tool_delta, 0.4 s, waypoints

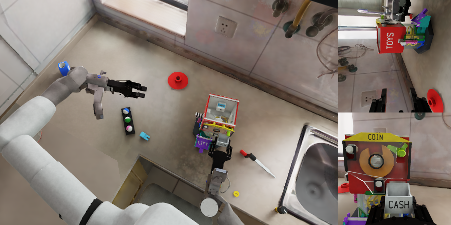R 219 909 272, 25 -13 96, 97 -1 -26, 45. L -107 802 446, 97 24 -11, -24 97 -5, 43. Camera 1024, 0 91 41, 100 0 0

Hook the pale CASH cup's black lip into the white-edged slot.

R494500499500501501455 L500500500500500500501
